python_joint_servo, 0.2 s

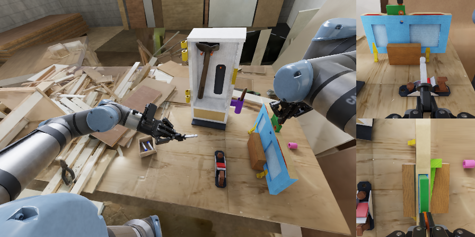R joints -71 -88 -98 -85 90 17, 492 -274 279, -1 0 -100, 2 -100 0, 6. L joints -65 -84 -121 -100 38 131, 415 120 227, 1 -87 -50, -100 -2 1, 13. Camera 73 6 734, 65 19 -74, 17 -98 -10
right.servo_j([-1.236, -1.534, -1.705, -1.476, 1.578, 0.304])
right.gripper.move(0.006)
left.servo_j([-1.129, -1.463, -2.116, -1.752, 0.662, 2.294])
left.gripper.move(0.013)

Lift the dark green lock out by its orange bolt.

right.servo_j([-1.297, -1.580, -1.546, -1.584, 1.577, 0.242])
right.gripper.move(0.000)
left.gripper.move(0.000)
